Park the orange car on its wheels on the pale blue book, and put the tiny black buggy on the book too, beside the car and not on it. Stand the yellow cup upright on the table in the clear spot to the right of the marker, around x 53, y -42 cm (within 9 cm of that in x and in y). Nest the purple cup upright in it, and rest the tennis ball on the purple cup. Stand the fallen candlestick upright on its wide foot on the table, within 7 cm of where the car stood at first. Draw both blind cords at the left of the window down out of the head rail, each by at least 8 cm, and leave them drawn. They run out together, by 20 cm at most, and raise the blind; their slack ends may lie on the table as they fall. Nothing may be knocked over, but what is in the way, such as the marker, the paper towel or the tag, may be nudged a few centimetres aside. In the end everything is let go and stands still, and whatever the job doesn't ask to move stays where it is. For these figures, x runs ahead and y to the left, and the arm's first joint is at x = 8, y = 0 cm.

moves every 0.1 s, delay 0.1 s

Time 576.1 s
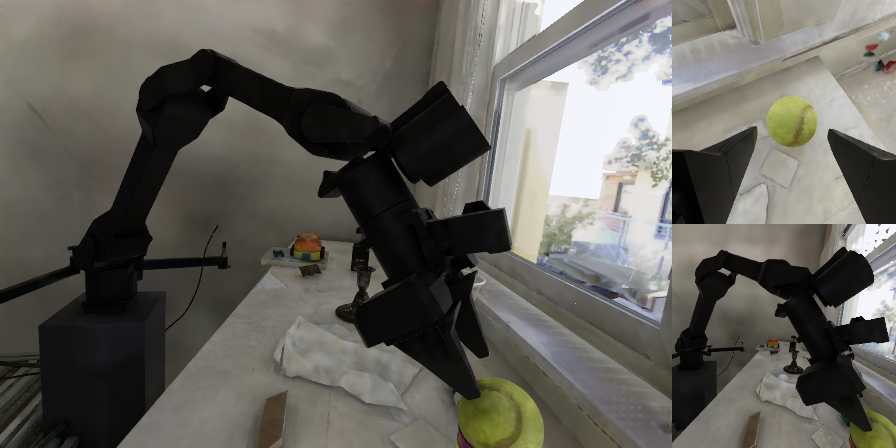C508 R533538315554579470452499412069

R499487501500500500492
R500486500
R500490499
R500496500
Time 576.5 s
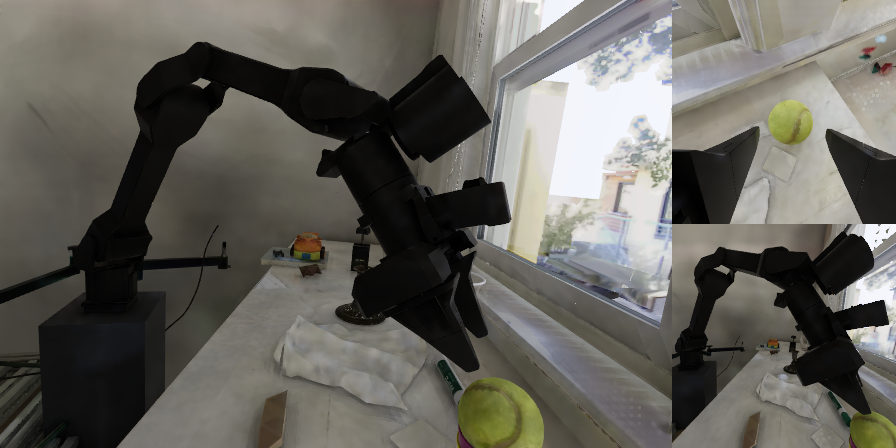C508 R532533315554579470452499412063

hold
hold
R506498506499499499500
R521491524497494495500
R541481551495488490500
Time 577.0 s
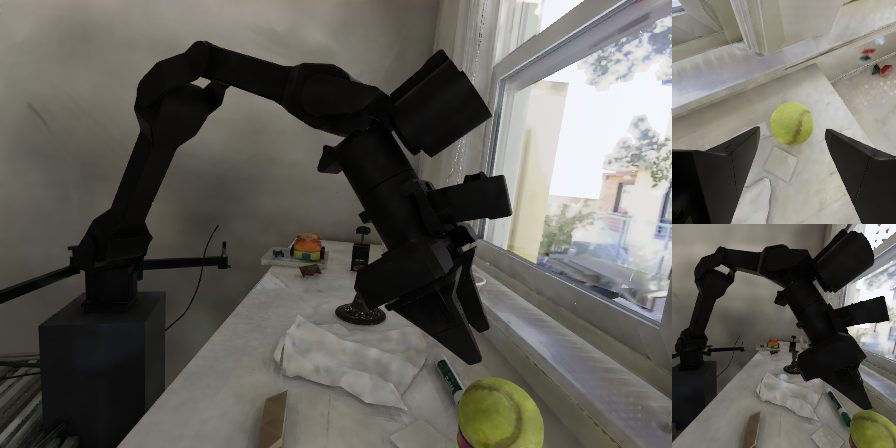C508 R534532317555578470453499412062

R556470579493483485500
R560461604492479481500
R555454625493476477500
R543449640496475475500
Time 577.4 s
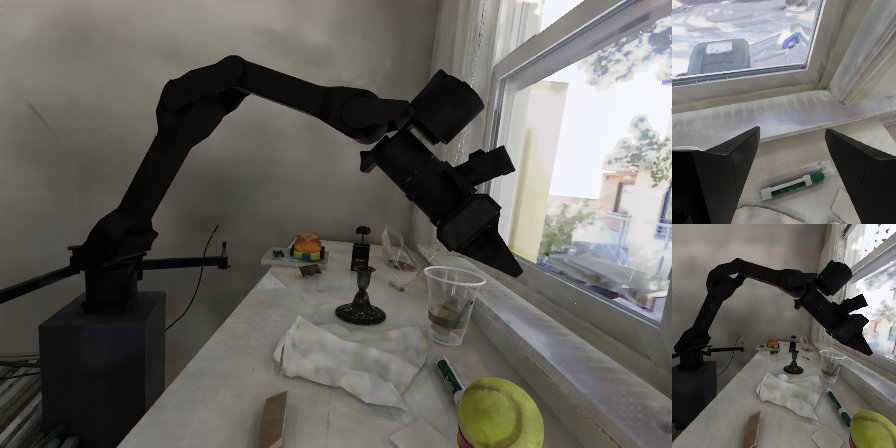C508 R555520351577561480477498403062

R526447648498474475500
R508446645501475476500
R492450633503478478500
R482456611504481482500
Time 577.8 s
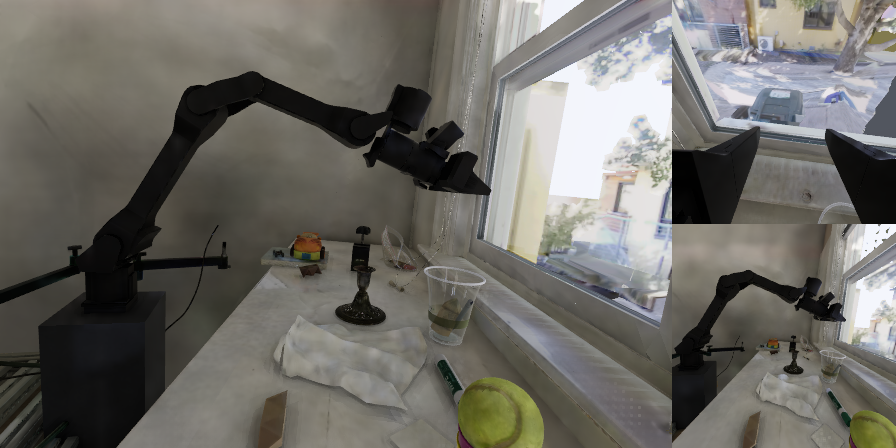C508 R564499409595530511512499401062

R479466584504486487500
R485480549503492492500
R494492519501497496500
R499498502
